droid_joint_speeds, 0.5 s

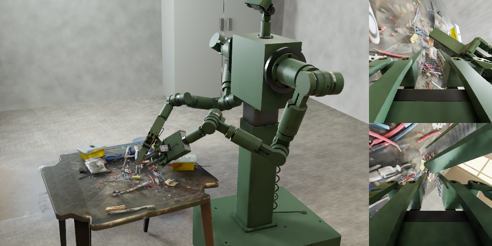R joints 120 -129 80 68 -8 -54 35, 592 11 70, 63 54 -56, 1 71 71, 19. L joints -94 -109 127 -102 2 63 -48, 550 27 65, 56 -58 -59, 0 -71 70, 27. Camera 992 1674 860, -32 -88 -34, -94 34 0

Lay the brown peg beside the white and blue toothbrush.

[0.00, 0.00, 0.00, 0.00, 0.00, 0.00, 0.00, 0.86, -0.01, 0.01, -0.01, 0.00, -0.02, 0.00, 0.02, 0.90]
